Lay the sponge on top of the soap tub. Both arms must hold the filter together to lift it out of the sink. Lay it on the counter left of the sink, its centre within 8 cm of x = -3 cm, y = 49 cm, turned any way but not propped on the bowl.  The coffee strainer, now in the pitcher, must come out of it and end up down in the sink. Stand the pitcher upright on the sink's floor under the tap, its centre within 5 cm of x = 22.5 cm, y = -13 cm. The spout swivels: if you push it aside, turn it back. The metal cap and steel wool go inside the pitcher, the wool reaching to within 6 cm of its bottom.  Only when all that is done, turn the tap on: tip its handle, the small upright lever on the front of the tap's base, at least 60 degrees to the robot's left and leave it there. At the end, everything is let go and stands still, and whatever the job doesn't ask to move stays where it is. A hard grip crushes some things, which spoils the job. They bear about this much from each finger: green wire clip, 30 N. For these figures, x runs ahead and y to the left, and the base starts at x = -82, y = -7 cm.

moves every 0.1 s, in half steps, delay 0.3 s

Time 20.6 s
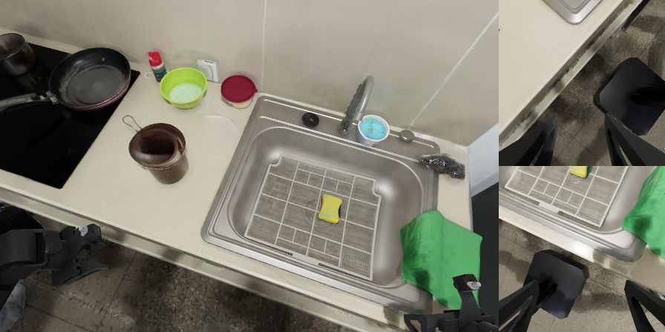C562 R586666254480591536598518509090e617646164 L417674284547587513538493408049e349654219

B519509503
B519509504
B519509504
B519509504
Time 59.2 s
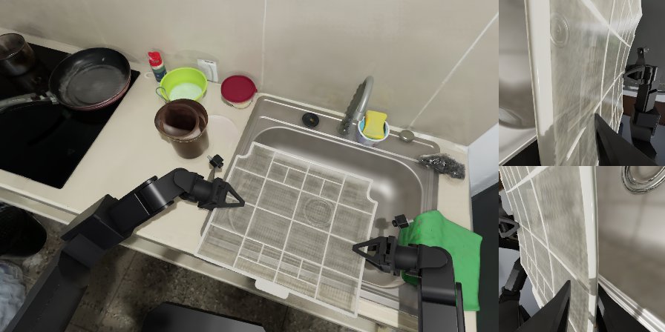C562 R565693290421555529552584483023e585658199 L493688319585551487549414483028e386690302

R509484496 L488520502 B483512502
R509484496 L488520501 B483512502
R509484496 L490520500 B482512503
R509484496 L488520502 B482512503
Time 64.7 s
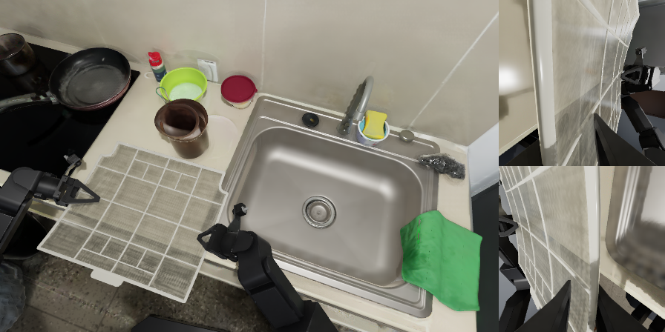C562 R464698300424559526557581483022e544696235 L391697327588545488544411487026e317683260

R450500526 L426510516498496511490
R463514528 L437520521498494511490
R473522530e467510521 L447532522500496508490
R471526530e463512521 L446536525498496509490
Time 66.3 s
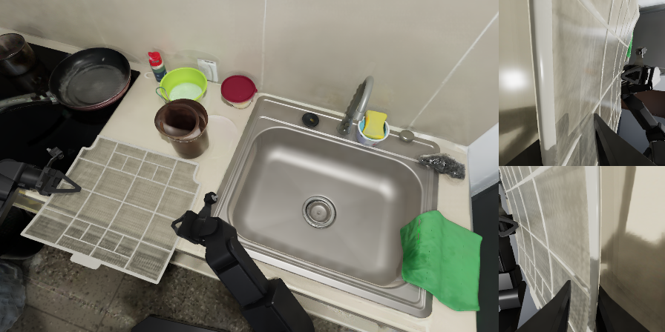C562 R446708311423559526557581485022e529702245 L373706337588546488544411486026e317675265

R503504507 L479514498498496509490
R503506507 L479514498498496509490
R503506506 L479514498498496509490
R503504504 L479512498500498508490
R501502504 L479512498499498506490
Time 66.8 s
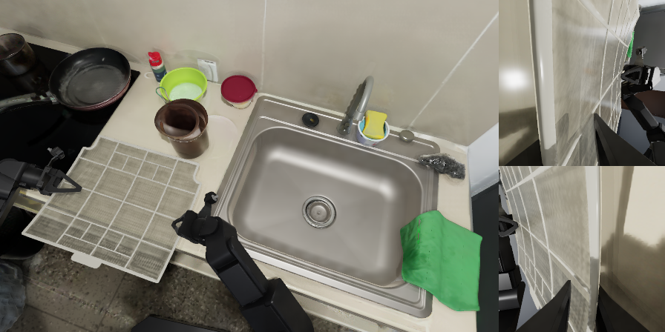C562 R446709312423559526557581485022e528703245 L373707338588546488545412487026e318674265

R501502504 L479512498497496507490
R503502504 L481512498497496507490
R505500503 L481508498499498506490
R505498503 L482506499499498506490
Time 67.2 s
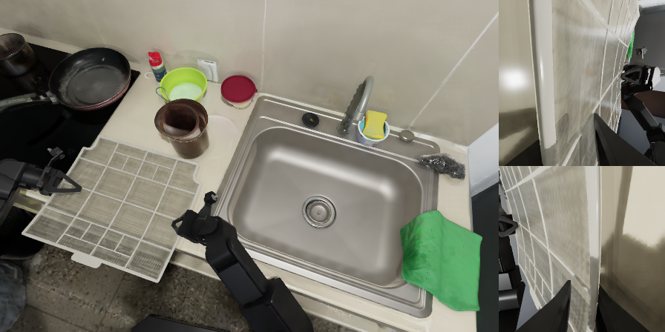C562 R446709312423559526557581484022e528703245 L373707338588546488545412487026e318674266

R502498502 L482506499499498506490
R502498502 L481508498499498506490
R503496504 L481506498501498506490
R503496504 L484506499501498506490
R502498502 L484506499
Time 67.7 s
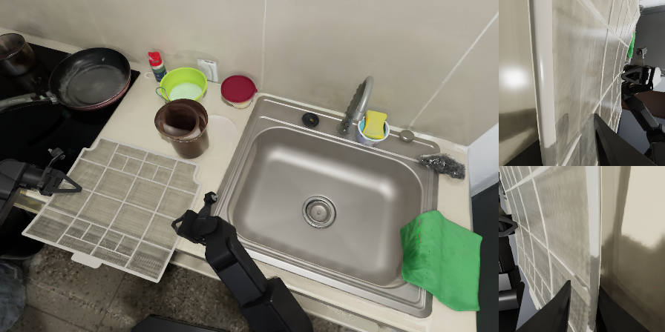C562 R446710312423559525557581484022e528702246 L372708337588547488545412488026e318674266

R502498502 L483506497499498506490
R502498502 L481506498499498506490
R502498502 L483506497499498506490
R502498502 L483506497
R500494502499500494514 L487496496502498512528
R500492502498500488509 L491486496503498518528
R496488503496500480512 L495472495508500523534
R498490502495500476500 L491472496509498527516
R498490502495498474508 L481476498509498527515
R498492502495500474506 L473480499509498527509
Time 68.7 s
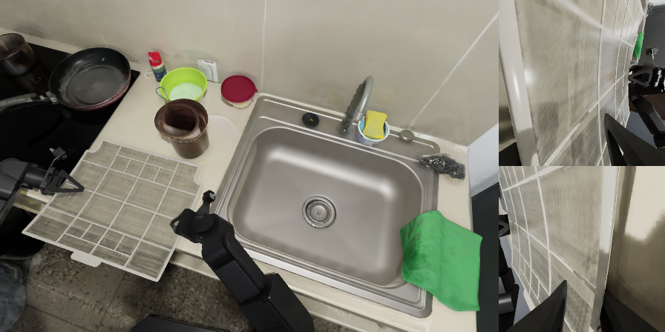C562 R446709312429567523564575480031e528698250 L374707337582556489554417485056e317672266

R505496503495500473506 L466482505511498526506
R509500502495500473500 L454484507512496528500
R519502504495502474500 L441486511509494527500e480446492
R522506500493502477500 L436486515508496523500e482444493
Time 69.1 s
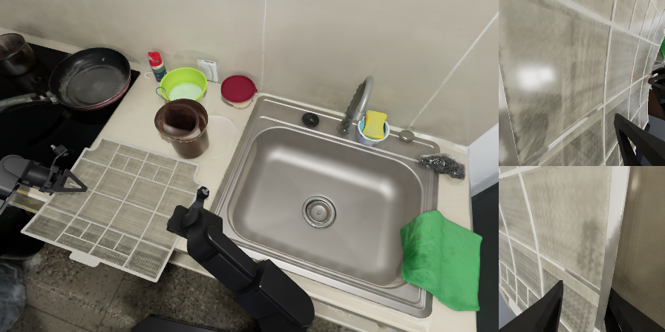C562 R445708311443580518577560478040e526687258 L374707337570571492569430479071e316667266

R532506498494502479500 L429488514508494521500
R538504499494502481500 L430490518508492519500
R539480501498502488500 L439474512502490512500
R537458503501504494500 L451452511500490502500e486456491
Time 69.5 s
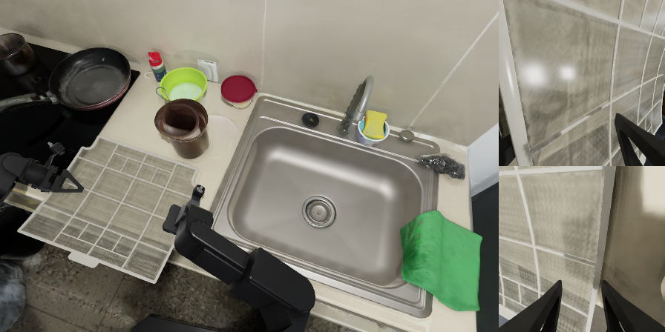C562 R447708310457589514586545476041e525676264 L368707339556583496579445473071e315661267

R562434513508506490525 L461422508502488502471e481444485
R578422513511504486525 L458408504501484506471
R589438519517506480515 L478410492503486506482
R590460523516506479500 L502422481503488506500
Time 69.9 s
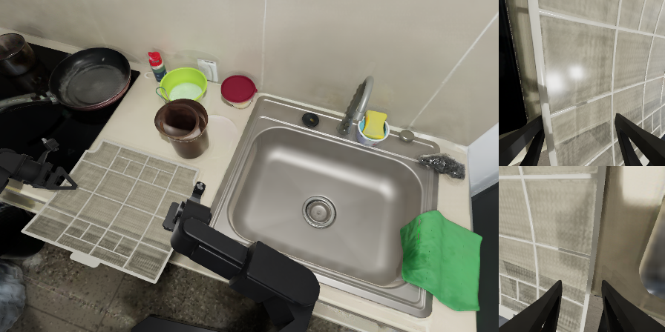C562 R452701310464592513589538476051e527666266 L363703341552586498583450475060e314656266

R576482516512504479500 L510436476501490506500
R579484517514506479500 L512436475502488508500e486448482
R581474521516504479500 L513434475502484510500e489442484
R577478518515504481500 L511438473502486510500
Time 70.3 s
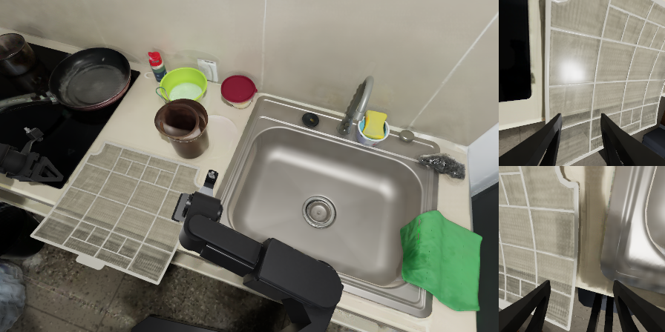C562 R466692314478595523593527477065e534651264 L365689339548588502587453482041e312648265

R579480519514506479500 L509448482502486508500
R579480519514504479500 L506456487498482511500
R574480516515504481500 L507456493500484508500e506454499
R579478517515506481500 L514458499501488506500e511448504
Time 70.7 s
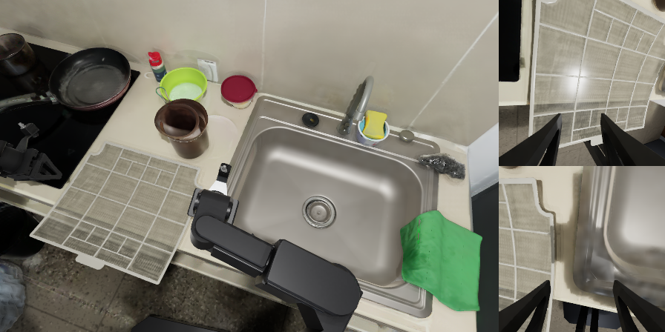C562 R478687317492594532596515478065e538642261 L369680336540591506591460492041e313640265

R581480517514504479500 L503466506498484511500
R574480516515504481500 L500474508497484507500
R578482515515506483500 L498478513499484506500
R583486517515504481500 L490478520497480507500e520456508
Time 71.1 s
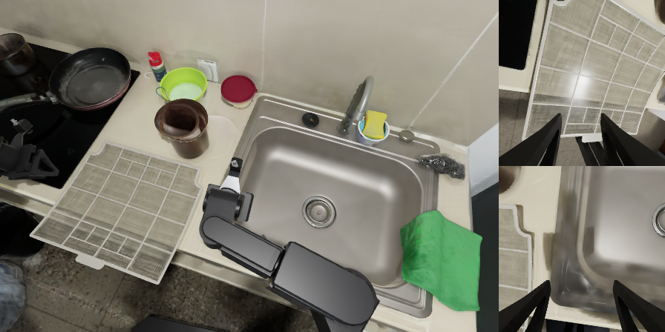C562 R490683322507591542598503478065e541636257 L369674336532594510595468503041e315634266

R584486514513504481500 L490478520497480507500e522450506
R589490515513506485500 L481474526500478508500
R589494517516506487500 L481478526499478506500
R597500516514506487500 L480482524497476507500
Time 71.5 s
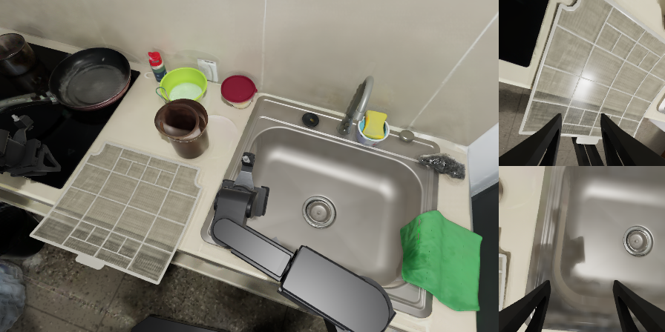C562 R502679325519584551597492477065e545632253 L371672338525596510596474512041e319629269

R598512512513506491500 L483478526497476507500e528454509
R598520512511506496500 L485476525499478504500e530448506
R597532508509504496500 L477472527500476508500
R595536508510504500500 L480476524499476504500
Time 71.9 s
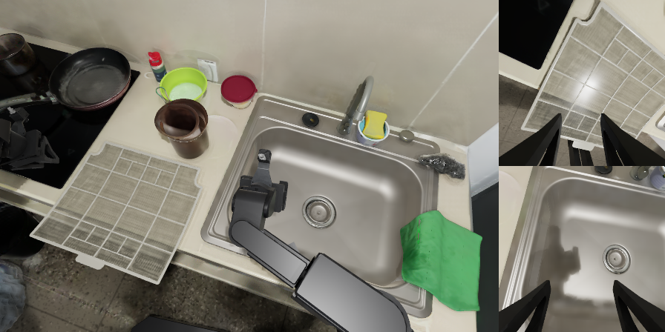C562 R515676330526575561596485477065e550632248 L370671342517598511595481523041e324622272

R593538506511504504500 L482482524497476505500
R595542504509504506500 L483478526499476506500e536462509
R592548501506504509500 L483474528499476506500e540458508
R589552499506504511500 L481470526500476508500
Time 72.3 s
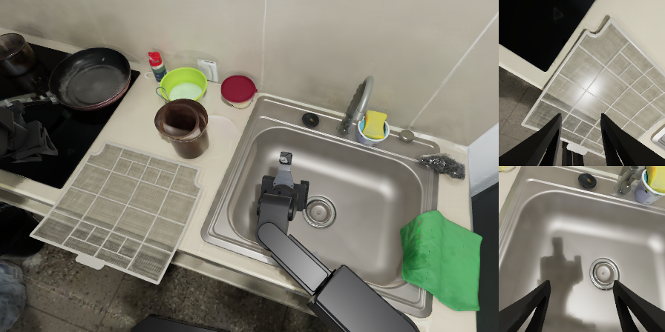C562 R528681333527569568596485478065e556638241 L368668347508599511593488535041e331615275

R585550498506502511500 L480476524499478504500
R568538491502504508500 L483484516500484500500
R563530490502506508500 L481482516502484500500
R550526494505502507500e515528471 L482482514500484500500
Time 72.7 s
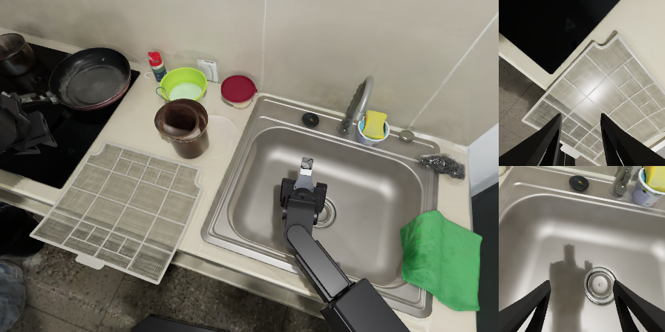C562 R539689336520566572598491481065e561644234 L368666351500599510589495545041e338610278

R555532491503504507500 L487482515500486502500e523482504
R555532489501506506500 L488482512502488500500
R549518490501506504500 L487482509502488498500
R541514492501504504500 L487484507502488498500
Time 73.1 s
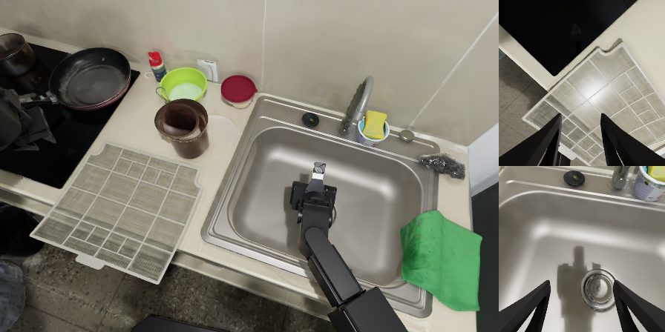C562 R544694336516566574598496482065e563648231 L366665353496599509586499551041e342609280

R539518490501504504500 L489486506500490498500
R542518488501506504500 L491486506502490498500
R542518488501506504500 L489484508502490498500
R540516488503504504500 L489486506502490498500
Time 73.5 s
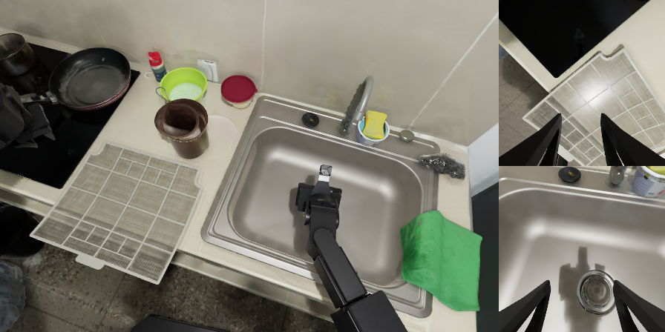C562 R548696337515565575598497483065e563650230 L366665354494599509584500554041e346608281

R536514487 L489486506502492498500
R534510485498506502500 L491488504501494496500
R528506486 L488488502501494496500
R524504489 L488488502501494496500
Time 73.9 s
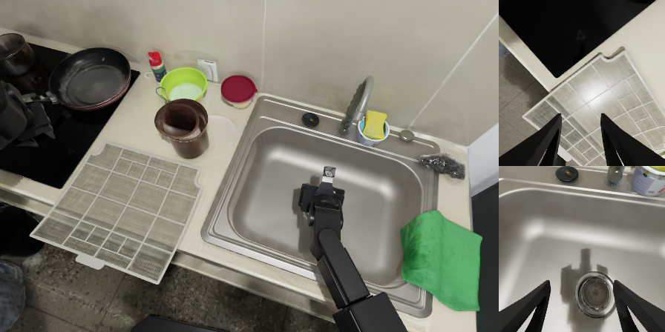C562 R550698337514564575599499483065e564651229 L366664355493599509583501555041e347607281

R522504490 L490488502501494496500
R524502489 L490490502503494495500
R520504490 L494494499
R513504493 L496498499
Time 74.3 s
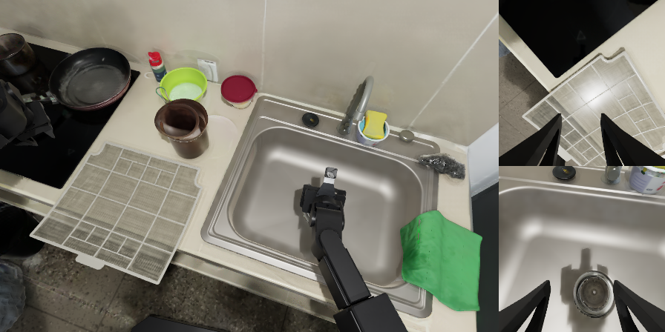C562 R551698337514564575598499482065e564651228 L365663355493599509583501556041e348607282

R504502497
L496498499
L496500499
hold
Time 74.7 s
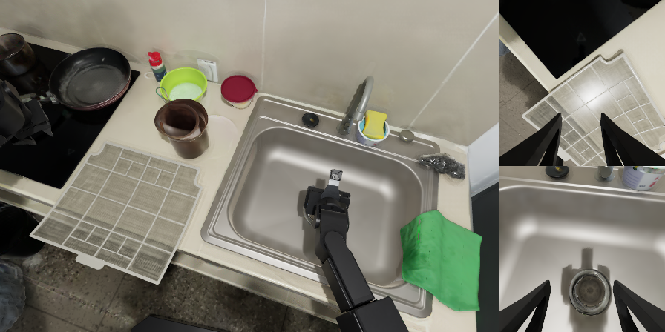C562 R553699335515565575598500481065e565652227 L365663355493599510582500557041e347607281

hold
hold
hold
hold
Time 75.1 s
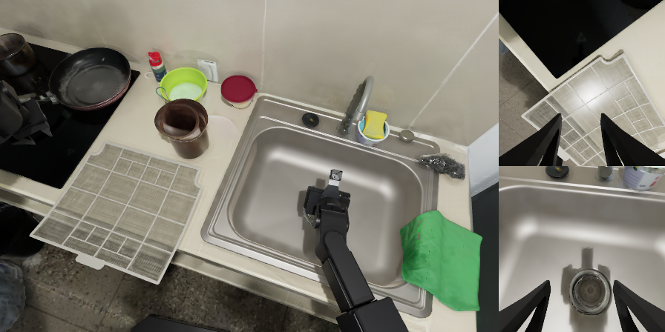C562 R553699335515565575598500481065e565652227 L365663355494599510582499558041e347607282

B503497499
B507494499
B510491499
B513488498
B515486498
B515485498
B515485498
B515485498
B515485498
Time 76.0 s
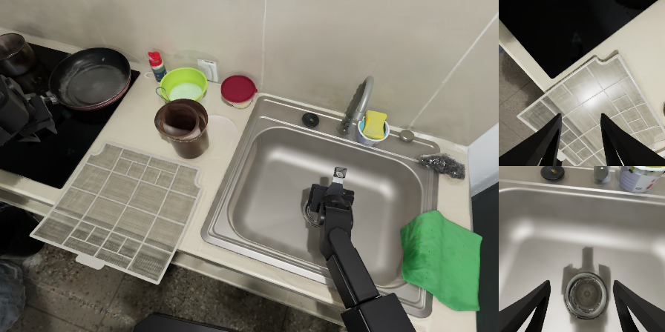C562 R557699338515565575598500480065e568652229 L369663358494599510582499558041e350607284

B515485498
B515485498
B515486498
B515486498
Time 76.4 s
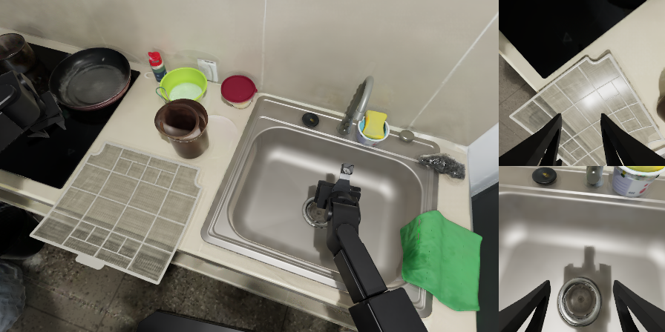C562 R562699340515565575598500480065e573652232 L373663361494599510582499557041e355607287

B515486498
B515485498
B515485498
B515485498
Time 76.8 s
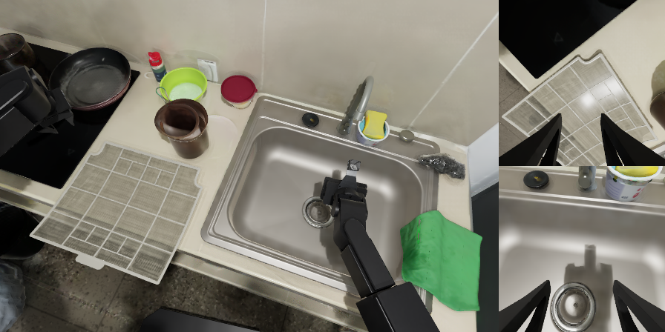C562 R567699343516565575598500480065e577652234 L378663365494599510582499557041e359607291

B515485498
B515485498
B515486498
B515486499
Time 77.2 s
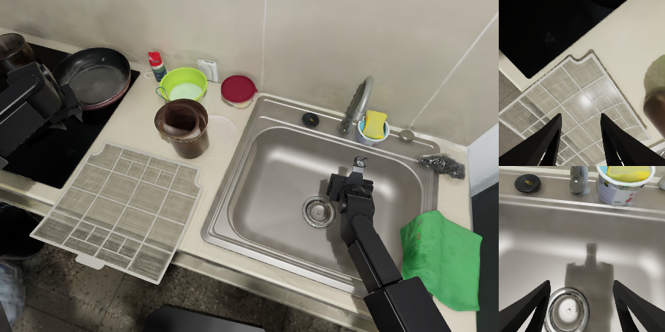C562 R571699345516565574598500479065e581652237 L383663368494599510582499557041e364607294

B515486499
B515485498
B515485498
B515485498
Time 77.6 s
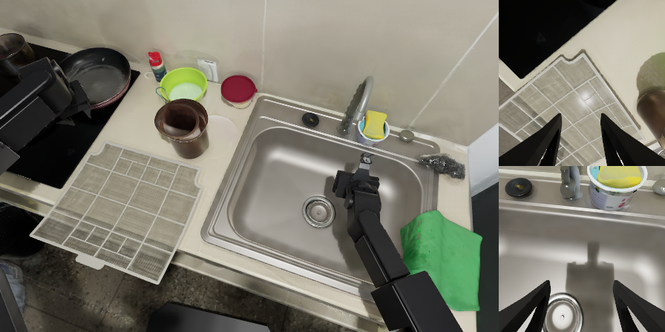C562 R576699348516565574598500479065e585652239 L387663371494599510582499557041e368607297

B516485498
B516485498
B516485498
B515485498
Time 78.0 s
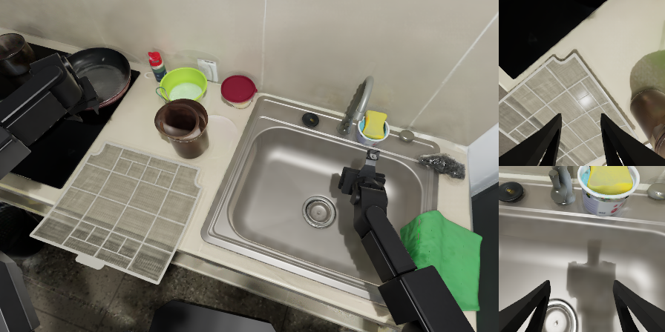C562 R580699350516565574598500479065e589652242 L392663374494599510583499556041e373607300

B515486498
B515486498
B515486498
B515486498
